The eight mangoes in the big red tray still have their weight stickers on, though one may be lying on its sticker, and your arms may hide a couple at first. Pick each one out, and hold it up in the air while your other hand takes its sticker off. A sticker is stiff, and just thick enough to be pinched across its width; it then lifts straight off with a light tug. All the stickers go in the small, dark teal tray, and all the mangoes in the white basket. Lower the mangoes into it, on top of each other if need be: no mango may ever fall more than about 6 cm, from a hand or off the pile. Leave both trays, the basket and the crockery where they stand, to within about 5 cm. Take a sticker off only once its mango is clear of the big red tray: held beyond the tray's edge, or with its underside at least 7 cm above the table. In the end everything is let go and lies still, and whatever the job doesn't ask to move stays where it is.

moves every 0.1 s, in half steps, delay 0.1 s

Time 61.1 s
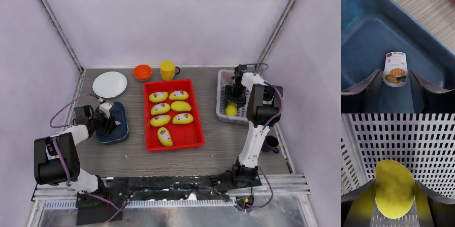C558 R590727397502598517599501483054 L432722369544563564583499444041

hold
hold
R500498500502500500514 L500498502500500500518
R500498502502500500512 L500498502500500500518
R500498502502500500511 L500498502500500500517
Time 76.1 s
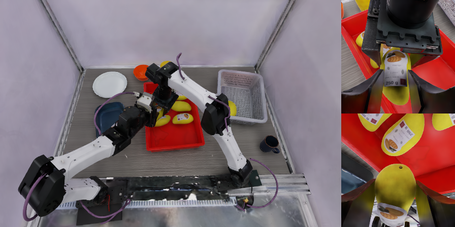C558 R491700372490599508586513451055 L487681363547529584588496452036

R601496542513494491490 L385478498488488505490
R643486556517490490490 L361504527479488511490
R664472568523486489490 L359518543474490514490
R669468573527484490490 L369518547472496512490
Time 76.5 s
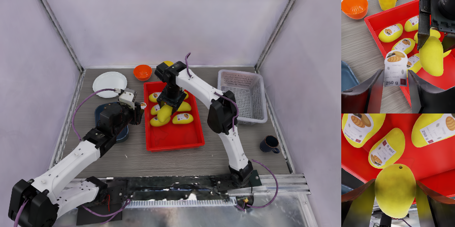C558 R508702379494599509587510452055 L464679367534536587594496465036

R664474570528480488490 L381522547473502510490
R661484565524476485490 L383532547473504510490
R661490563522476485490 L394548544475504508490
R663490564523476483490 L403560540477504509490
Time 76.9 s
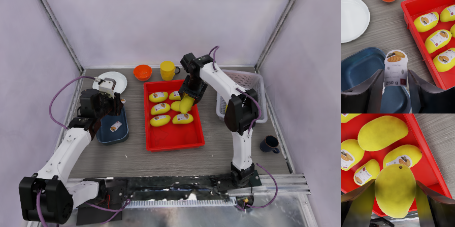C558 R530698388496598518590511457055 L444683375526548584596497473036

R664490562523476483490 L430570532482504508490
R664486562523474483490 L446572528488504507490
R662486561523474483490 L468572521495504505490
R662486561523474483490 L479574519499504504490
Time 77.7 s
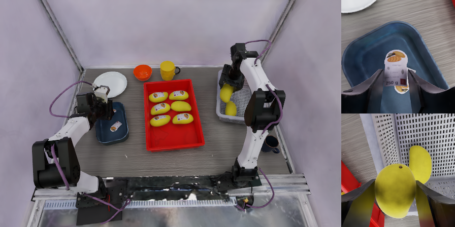C558 R584696407506593536596505471055 L428714379521566572597496476036

R575564614517474488490 L497562520511498505490
R534596620515478491490 L497540520513498505490
R498608607512482493490 L497510520514498503490
R479602600514486495490 L497494520514498503490
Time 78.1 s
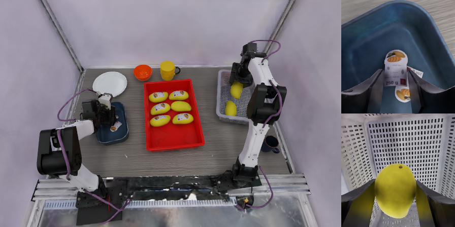C558 R595709421508592539598501478055 L428724379519567572597497477036

R479582575515490498490 L499494514510500502490
R485568558517492498490 L500498508508500502490
R494550540515496500490 L501500504
R496550524510496500490 L501500504
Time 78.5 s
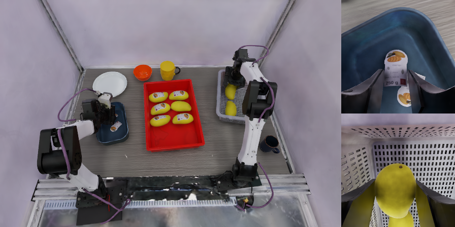C558 R592720428507590544598501482055 L427723381519565574597498477036

R497544514
R496538509
R496532507
R495528505
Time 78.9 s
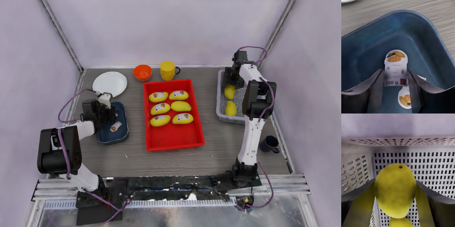C558 R592722430507589546598501482055 L427723381518563575597499477036

R496528501
R494526499
R497518497
R498506500
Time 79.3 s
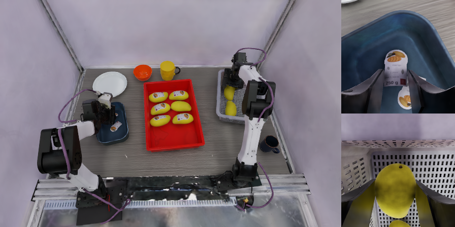C558 R592725430507589545599501483055 L427723381518563575597500477036

hold
hold
hold
R500502500500500500514 L500502498498500500523
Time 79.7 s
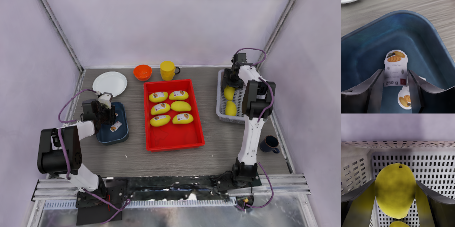C558 R592725430507589546599501483055 L427723381518563575597500477036

R500502500500500500512 L500502498498500500523
R500502500500500500511 L500502498498500500522
hold
hold
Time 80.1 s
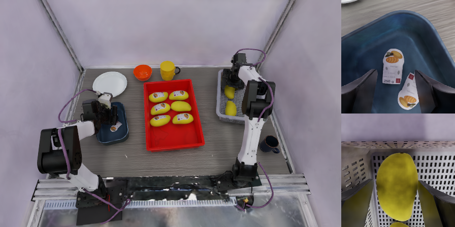C558 R592726430507589546599501484067 L427723381518563575597500477058

hold
hold
R500472500 L500480498
R500448500 L500458500
R500394500 L504426499502504499500
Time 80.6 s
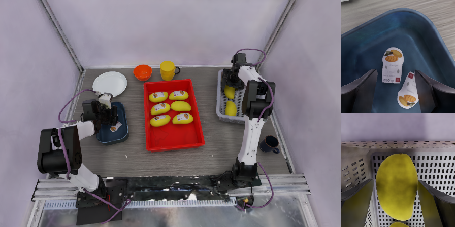C558 R592725430507589545599501484067 L428724379519566573597498477058

R501344502 L509386506511508499500
R490312498502494500500 L528370503524526494500
R478312480500488502500 L548376491530544487500
R437372447495464505500 L565404477531558483500
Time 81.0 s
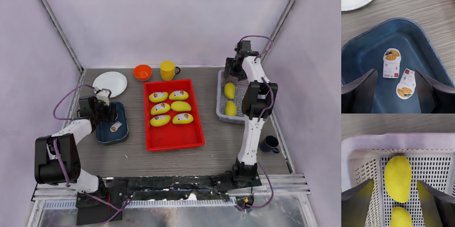C558 R592699435507585553599502485067 L430710380524561576595499470058

R395434424490442508500 L574422469530566481500
R364494410487424509500 L575434465530568481500
R350488417499414512500 L576440459530568479500
R351468436515412514500 L563450462527558482500
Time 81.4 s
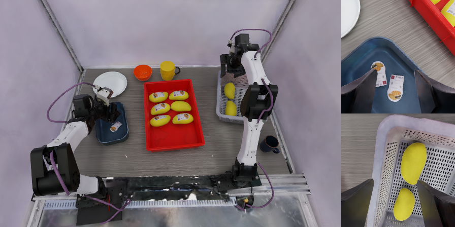C558 R576699424489590543599506513067 L439702376549549572583498444058

R356454456529412517500 L551456469522546485500
R358454465532412518500 L532464479519530490500
R356464464532412520500 L520468486514520493500
R355472462530410520500 L511474490512512495500
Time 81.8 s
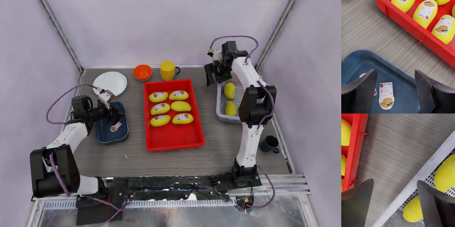C558 R556700416465585538584512552067 L445700373563542565573497432058

R354474459528410521500 L508474494509508496500
R354472457528410521500 L505476495509506496500
R355472453525410523500 L503476495509506496500
R356482448523410522500 L503478497507504498500
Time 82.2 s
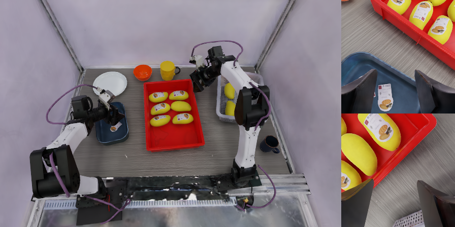C558 R535700410444579526554511583067 L445698373565541564571497430058

R359494444519410521500 L500486498505504497500
R361506445516410520500 L502494500
R363508445514410520500
R368506442511410521500
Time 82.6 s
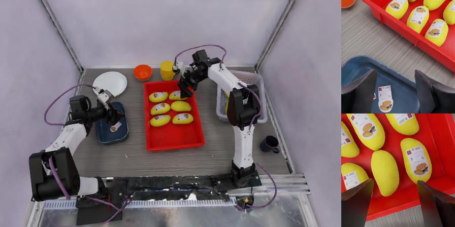C558 R517703404433574508519506598067 L446696372566538564570498429058

R375504438509410521500
R394510438508420518500
R414520439504430516500
R452524447497452512500
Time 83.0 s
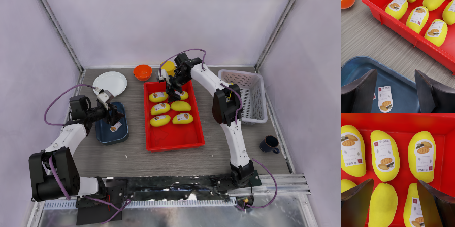C558 R497708399429569486478498598067 L446696372567538564570498428058

R477518461494472509500
R495502472492486508500
R499486481494492507500
R500484482492496506500
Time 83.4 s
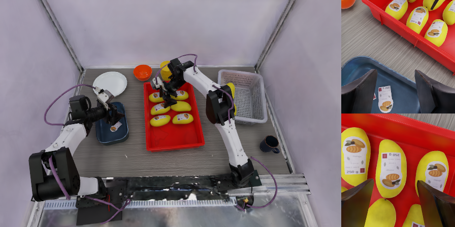C558 R492713395431568476463496593067 L446696372567538564570498428058

R500486482490496506500
R501486480490498506500
R501486480488498505500
R502486482491498504500
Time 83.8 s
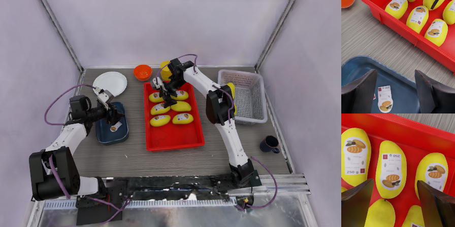C558 R492713395431568475462496592067 L446696372567538564570498428058

R503488486493500502500
R503490495
R502492499
R504492501
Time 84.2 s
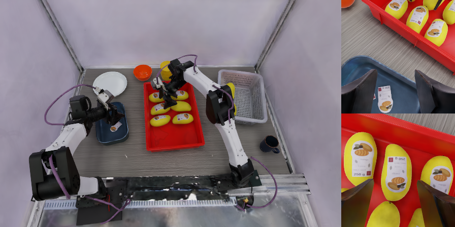C558 R492712393430566472462499592067 L446696372567538564570498428058

R502492500
R502492500
R500492500
R500492502
R499490504
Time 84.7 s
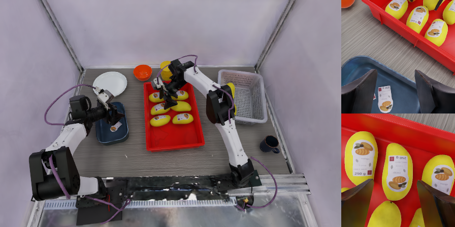C558 R493712392430566471462500592067 L446696372567538564570498428058

R499488504
R499490504
R499490504
R499494504
hold
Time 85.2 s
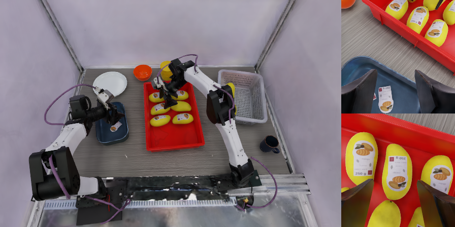C558 R493711392430565472462498592067 L446696373567538564570498429058

hold
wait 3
R501524504498502500504
R502544507496504501500
R502558507496504501500
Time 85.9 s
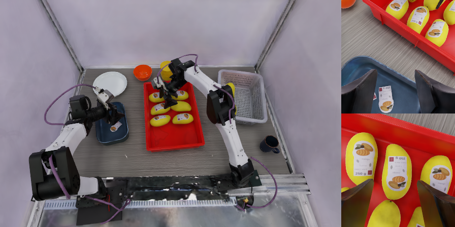C558 R493711393430565472462498592068 L446696373566538564570498429058

R503568505494504500500
R499566504
R495566505
R496568501
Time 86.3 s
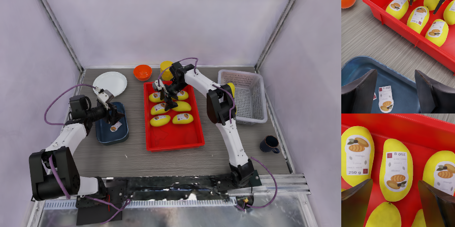C558 R493718393429565473464499593070 L446696373566538564570498429058

R496566501
R499558498
R499552496494500499500
R500546494492500498500
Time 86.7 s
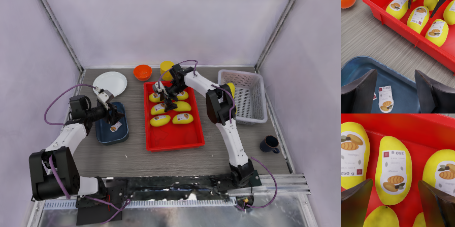C558 R493720394428565474464497593070 L446696373566538564570498429058

R501544494492500498500
R502544492490500498500
R502544492490500498500
R502542490490500498500
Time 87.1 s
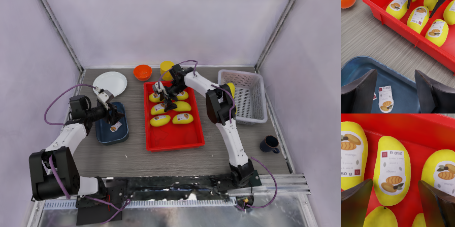C558 R493721395428565475464496593070 L446696373566538564570498429058

R502534490492500498500
R501516494
hold
R495490503
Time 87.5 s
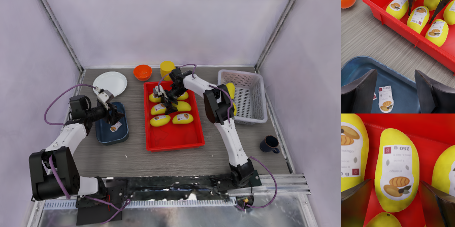C558 R493727393430565472464501593070 L446696373566538564570498429058

R497492503
R498492501
R500492502
R500494502
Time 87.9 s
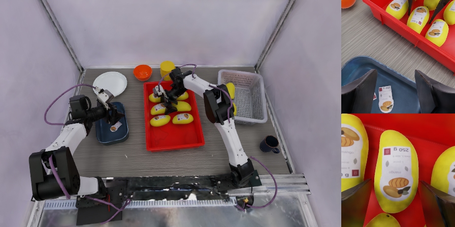C558 R493727393429565472464501593070 L446696373566538564570498429058

R500494502
R500494502
R500494502
R500494502
R500494502
R500494502
R500494502
R500494502
R500494502
R500494502
R500494502500500500460
R500494502500500500460
R500494502502500500460
R500496500500500500460
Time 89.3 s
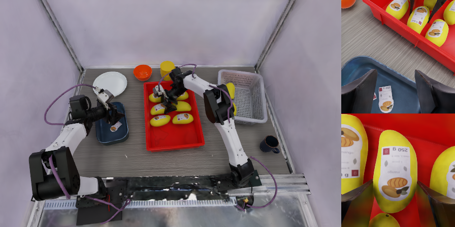C558 R493727393429565472464500593057 L446696373566538564570498429058

R500498500500500500460
R500498500500500500460
R500478500 L511494505500510498500
R500456498 L524490510501520496500
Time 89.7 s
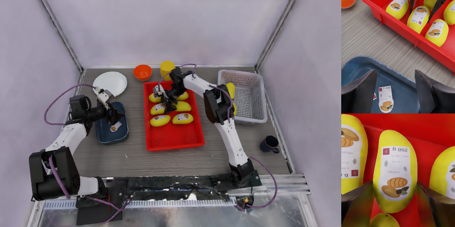C558 R493727393429565472464500593057 L446696373566538564570498429058

R499428496500502500490 L548476522502540492500
R500406490498506501490 L570468524501558488500
R493388471492524508490 L590462520501572486500
R485372455487540517490 L598462512500580484500
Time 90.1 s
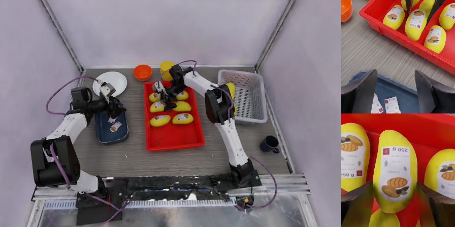C558 R493720394428564473466501594057 L450692380575536555559499419058

R478384449486546521490 L600466502497582481500
R468398461490546524490 L602468497493582480500
R459432483494536523490 L601480482490572481500
R463468491494526517490 L601490468488560481500
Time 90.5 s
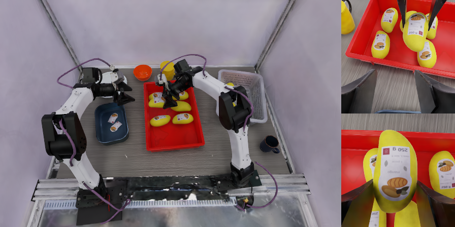C558 R492699386419557488488504599057 L465685391593531521522503402058

R473494500496516509490 L582500451484540483500
R481502501499510506490 L560500451485524486500
R485502500503504505490 L533496461486512488500
R488502499 L517490471490506489500
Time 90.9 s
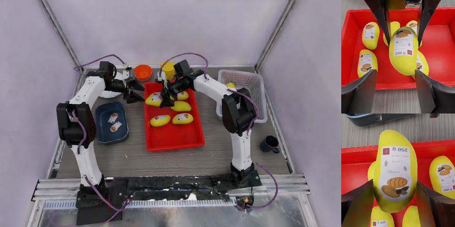C558 R490699386416554491495508600057 L476687388595529505505500400058

R490502498 L509492473488504489500
R490500498 L507492473488504489500
R493500496 L507492473488504489500
R494498499 L506492475488504489500
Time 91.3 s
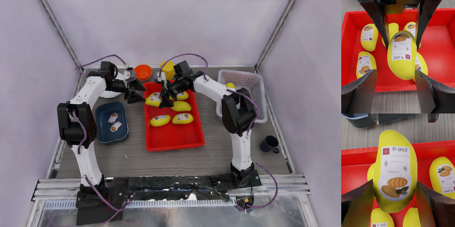C558 R489699385415553491495507600057 L476687388596529505505500400058

L506494477490502491500
R501500504 L504492483493502494500
R503502503 L501492486
R503506503 L500486494
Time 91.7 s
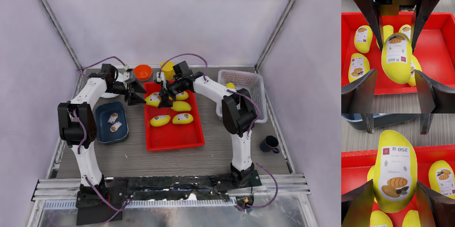C558 R489698385415552492494505600057 L477687385597525502504495400058

R504506501 L500486498
R504506501 L500488500
R504504501 L500492502
R502504500 L500496502
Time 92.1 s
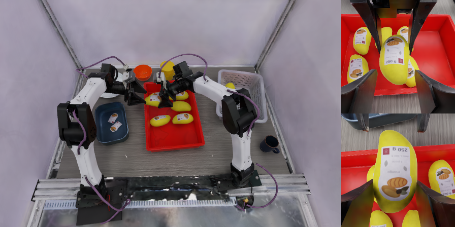C558 R489698385415552492494505600057 L477686385597525502503495400058

hold
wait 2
L517506504
L533512506500498502500
L543518509
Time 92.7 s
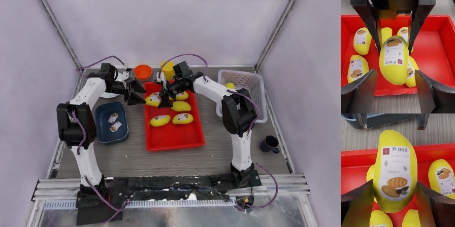C558 R489699385415553493495505600057 L478686385597524502504494400058

L549520510
L541520517503496505500
L530520520504494507500
L514516520504494507500
